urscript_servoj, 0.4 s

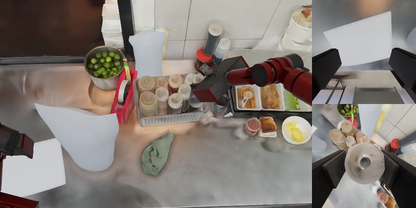R joints 14 77 132 60 -36 29 -25, 557 -171 289, 40 39 -83, 70 -72 0, 48. L joints -115 -89 107 -117 -11 139 -23, 385 433 153, 3 1 -100, -1 -100 -1, 78. Camera 65 -11 1197, 42 -2 -91, -4 -100 0
servoj([0.2425, 1.3372, 2.3009, 1.0495, -0.6269, 0.5061, -0.4405]) # right
rq_move(98) # right
servoj([-2.0130, -1.5461, 1.8660, -2.0356, -0.1949, 2.4208, -0.4005]) # left
rq_move(1) # left

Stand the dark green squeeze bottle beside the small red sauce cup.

servoj([0.2809, 1.3265, 2.2725, 1.1117, -0.6668, 0.4817, -0.3709]) # right
rq_move(240) # right
